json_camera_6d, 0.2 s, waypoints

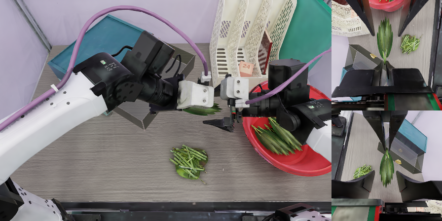R 113 -6 555, -92 0 40, 9 -98 19, 71. L 27 -17 555, 64 19 74, -9 98 -18, 7. Camera 707, -2 -50 -86
{"right": {"position": [0.113, -0.006, 0.555], "rotation": [-0.392, -0.209, -0.896, 0.085, -0.978, 0.191], "gripper": 0.071}, "left": {"position": [0.027, -0.017, 0.555], "rotation": [0.761, -0.053, -0.646, -0.085, 0.980, -0.181], "gripper": 0.007}}

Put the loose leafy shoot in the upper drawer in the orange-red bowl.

{"right": {"position": [0.111, -0.008, 0.563], "rotation": [-0.394, -0.210, -0.895, 0.091, -0.978, 0.189], "gripper": 0.065}, "left": {"position": [0.027, -0.017, 0.555], "rotation": [0.761, -0.053, -0.647, -0.086, 0.980, -0.181], "gripper": 0.002}}
